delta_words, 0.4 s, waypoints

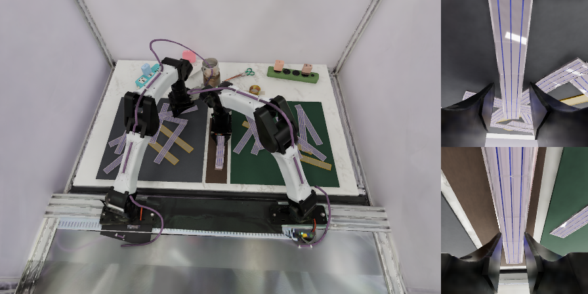R -5 835 493, 1 100 -2, 100 -1 -7, 27. L -212 849 663, -1 100 -2, 29 -2 -96, 44. Camera 866, -1 87 49, 100 1 0

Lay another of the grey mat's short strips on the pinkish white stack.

R up 2 tipaway 0 close 6 L open 1
